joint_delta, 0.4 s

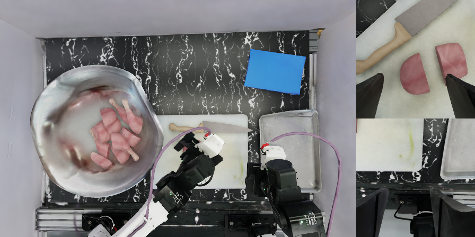R joints 10 82 75 -75 1 10, 236 -261 166, 15 0 -99, 1 -100 0, 60. L joints -50 115 96 -34 -7 -8, 335 -66 119, 48 -40 -78, -62 -78 2, 87. Camera 455 0 852, -2 1 -100, 0 -100 -1

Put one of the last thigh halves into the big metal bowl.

R500500500500500500501 L486562565348443350499
